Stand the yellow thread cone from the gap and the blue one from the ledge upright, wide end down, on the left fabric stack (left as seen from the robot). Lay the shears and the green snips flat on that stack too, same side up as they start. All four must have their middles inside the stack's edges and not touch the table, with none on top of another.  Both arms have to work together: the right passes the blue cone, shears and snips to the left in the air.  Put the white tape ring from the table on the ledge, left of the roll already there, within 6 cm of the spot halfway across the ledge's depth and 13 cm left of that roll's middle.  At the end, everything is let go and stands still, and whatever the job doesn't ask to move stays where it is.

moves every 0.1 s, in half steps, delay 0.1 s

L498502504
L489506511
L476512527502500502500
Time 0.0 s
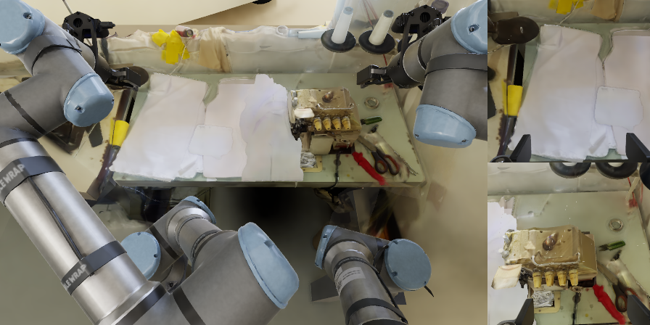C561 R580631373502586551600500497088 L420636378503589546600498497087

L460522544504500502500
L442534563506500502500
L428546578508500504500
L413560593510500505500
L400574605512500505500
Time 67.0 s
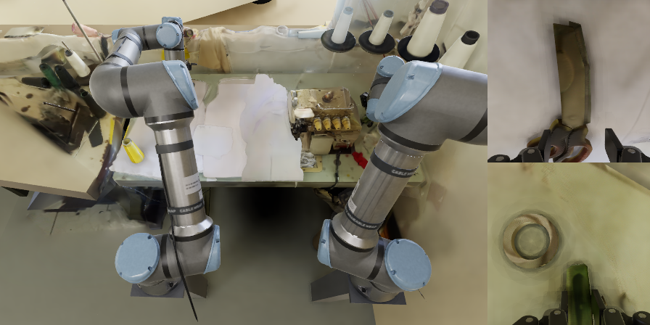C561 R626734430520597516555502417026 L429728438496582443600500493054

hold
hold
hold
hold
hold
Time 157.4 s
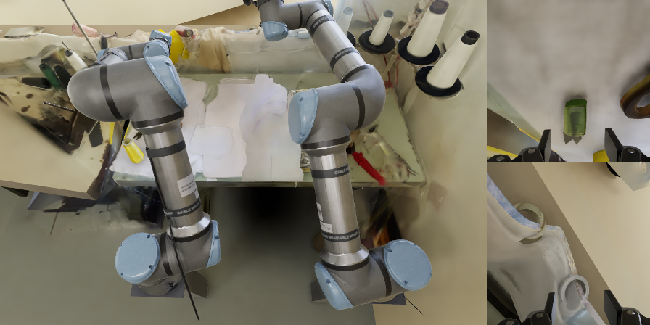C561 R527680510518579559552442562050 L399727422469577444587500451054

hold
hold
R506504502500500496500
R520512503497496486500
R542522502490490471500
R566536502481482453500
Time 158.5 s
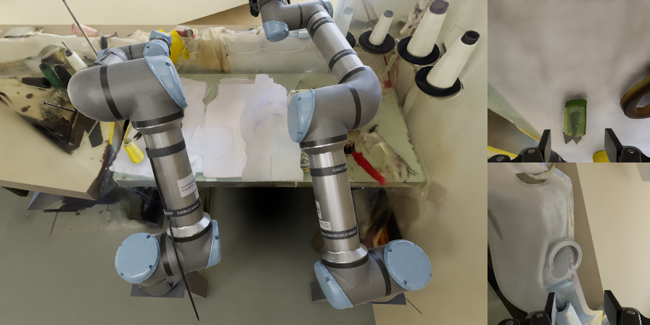C561 R542685510537578551522439577050 L399727422469577444587500451054

R611538488446464423500
R593530489452468435500
R569522492463476452500
R544518494474484468500
R526514497485490481500
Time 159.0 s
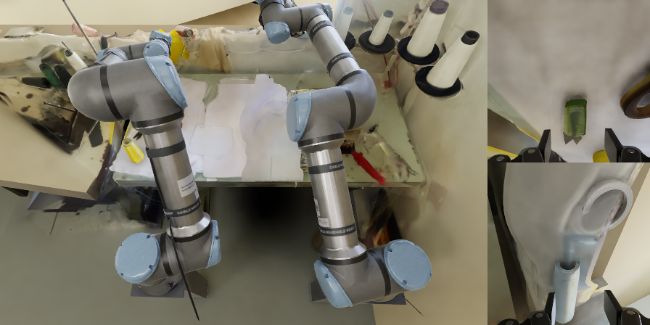C561 R557689509556572541487459590050 L399727422469577444587500451054

R514510499491496489500
R506510498496498494500
R502508498
R500508500
R500508500
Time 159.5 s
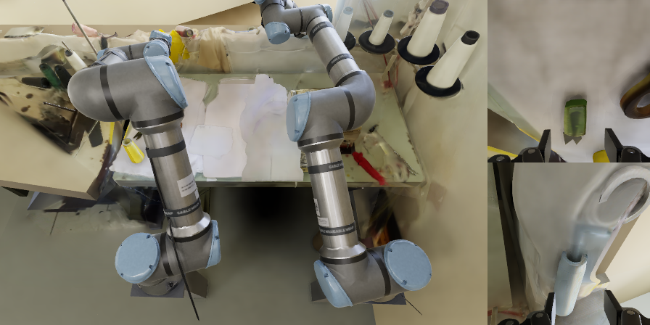C561 R560689509559570539482464592050 L399727422469577444587500451054

R498508500
R498506500
R498504500
R496500500
hold
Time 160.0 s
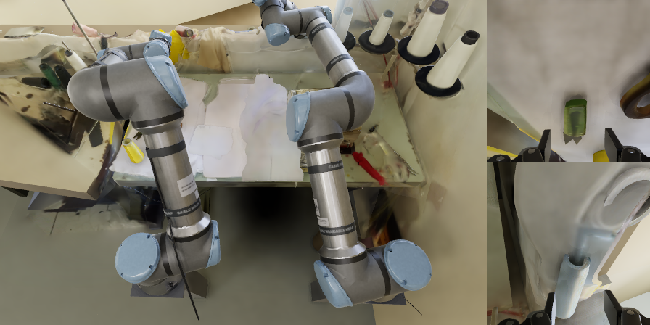C561 R560691509560570539482465592050 L399727422469577444587500451054

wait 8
R496508502496492500500
R490516501492484500500
R496524506492484500500
R502526508494488500500
R510526509496492500500
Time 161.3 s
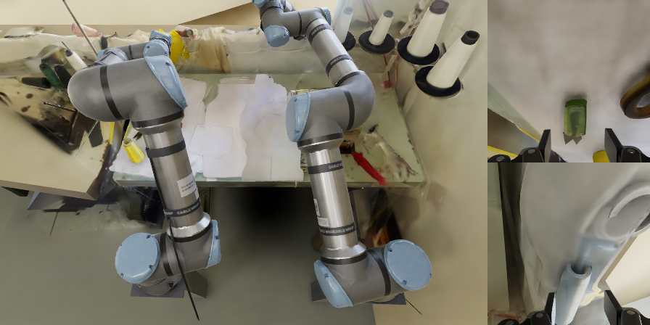C561 R558693509558571540478467592050 L399727422469577444587500451054

R514526509
R514528509
R514530509
R514528509
R512520507500500500460
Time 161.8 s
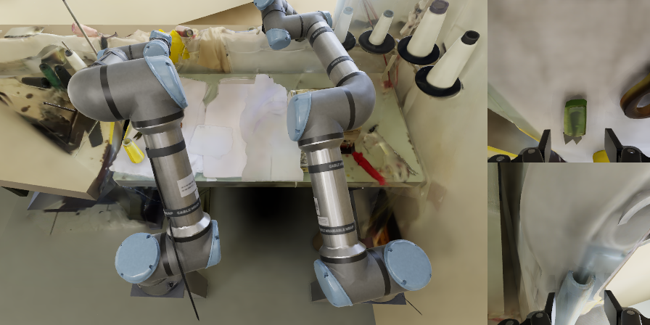C561 R559696510557572541475468591050 L399727422469577444587500451054

R508514504500500500460
R506510502500500500460
R504508500
R504506500500500500460
R504506500500500500469
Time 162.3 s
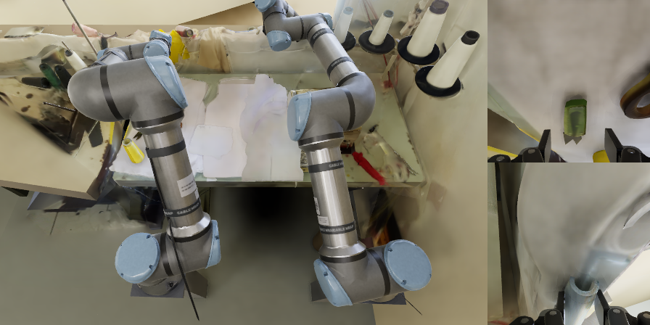C561 R560697511557571541475467591032 L399727422469577444587500451054

R504504500500500500469
R504502500500500500469
hold
hold
hold
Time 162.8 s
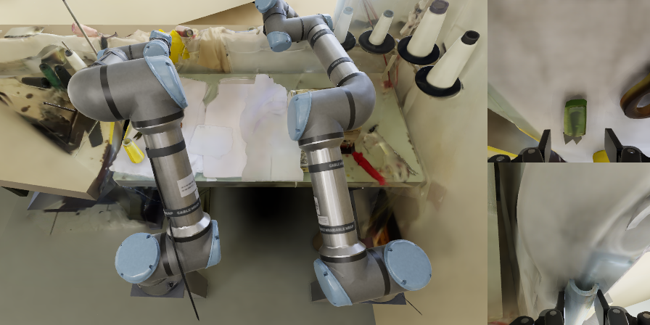C561 R561698511557571541475467591032 L399727422469577444587500451054

hold
R500488498
R500476498
R500464498
R500454500
R498454500
R498462500
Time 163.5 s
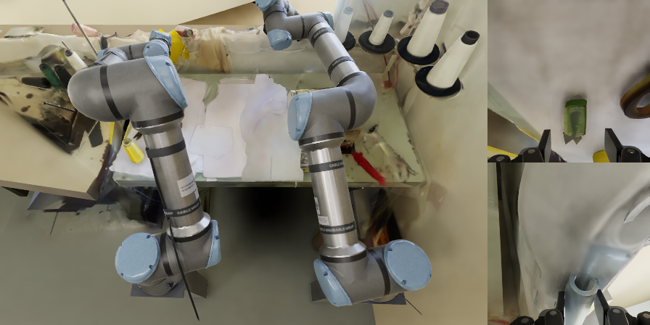C561 R561696511557572540475468591032 L399727422469577444587500451054

R498472500
R498480500
R498484500
R498486500
R498488500
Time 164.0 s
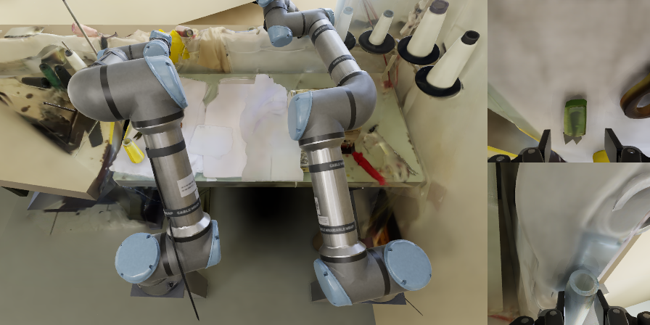C561 R561693511557572540475468591032 L399727422469577444587500451054

R498490500
R498492500
R500496500
hold
hold
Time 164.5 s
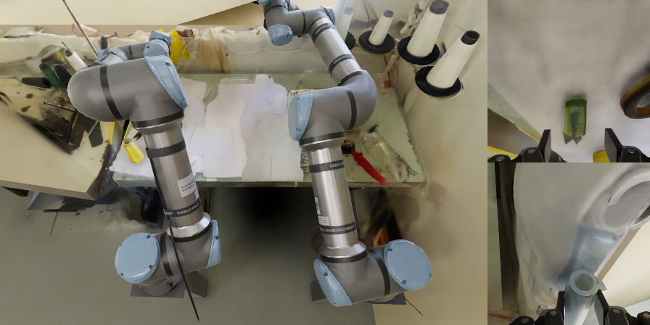C561 R561692511557572541475467591032 L399727422469577444587500451054

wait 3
L502498500502498500500
L510494503504492500500
L524484505508484500500
L542472506512472499500
L561458511516460499500
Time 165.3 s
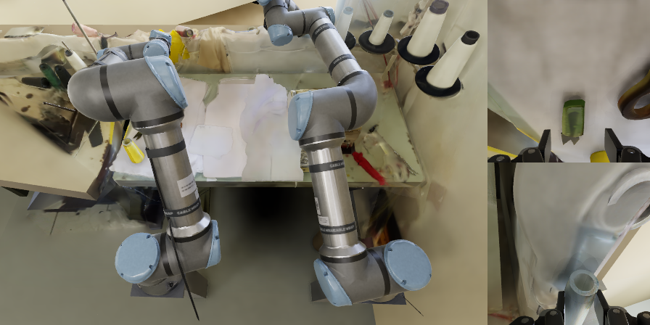C561 R561692511557571541475467591032 L400727423471577444589500454054

L579444514520446497500
L597430517522436497500
L615414520522424495500
L629398521522416495500
L641382524518408493500
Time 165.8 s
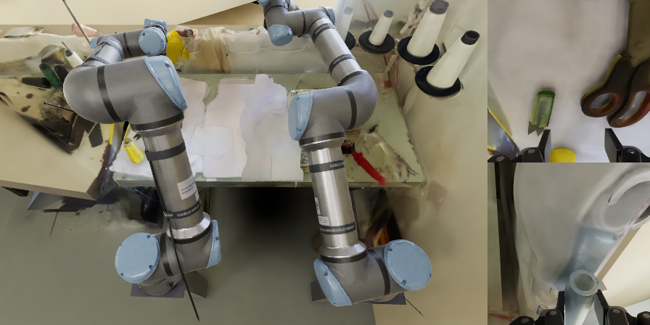C561 R561692511557571541475467591032 L412718425487583446598503481054

L651368524514400493500
L657354527511396491500
L663340527505394488500
L663328525499392486500
L663320525495394484500
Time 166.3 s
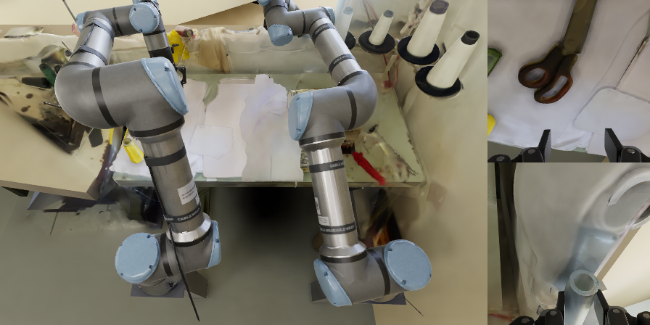C561 R561692511557571541475467591032 L434699428517587454595498532054

L657314523489396481500
L651312520485402479500
L641314518481408479500
L629320515479414477500
L615330512477424479500
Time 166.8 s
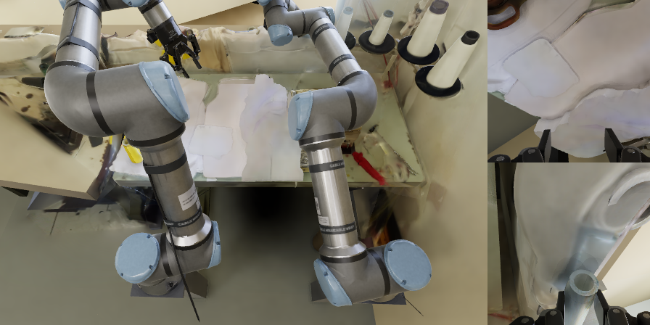C561 R561692511557571541475467591032 L457672432547582467565494576054

L602344510477434479500
L584364507479444481500
L568390504483456483500
L548418501487468487500
L532448500492480492500
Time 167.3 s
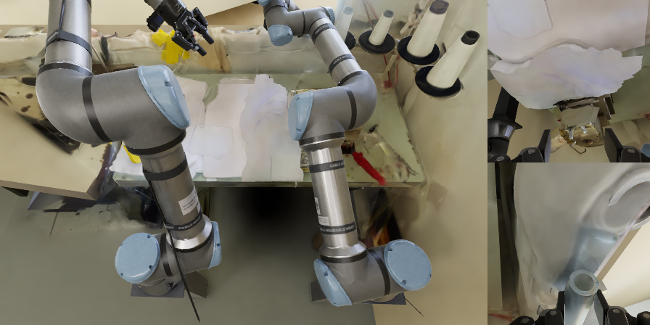C561 R561692511557571541475467591032 L471650433564573477535498594054

L518468499494488496500
L510484501498494498500
L506490500
L504494500
L502496500
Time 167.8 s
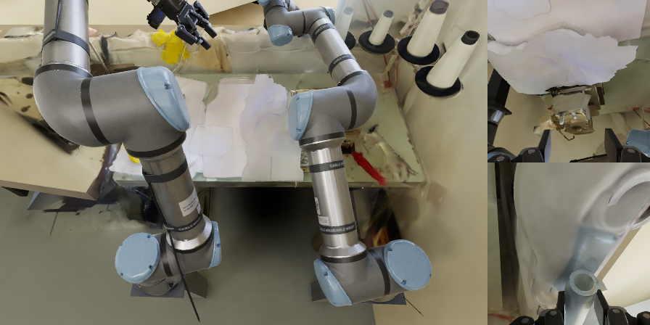C561 R561692511557571541475467591032 L474645433568571480529500596054

hold
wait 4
R496498498500500502490
R484492491499500510490
R465482480501498522490
R442468465502498538490
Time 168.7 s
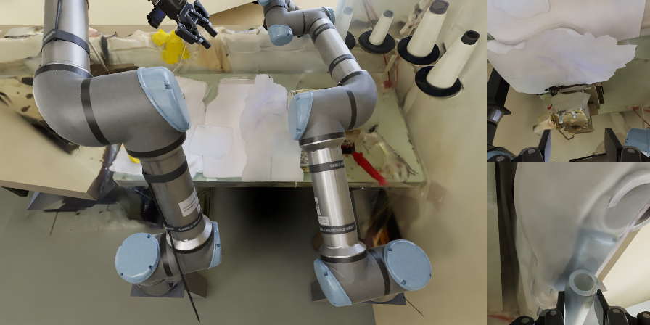C561 R560692511556572541476467591032 L475645433568571480528500596054

R419450445503496552490
R396436424502496566490
R377420401502496576490
R363408378499496584490
R352396358497496588490
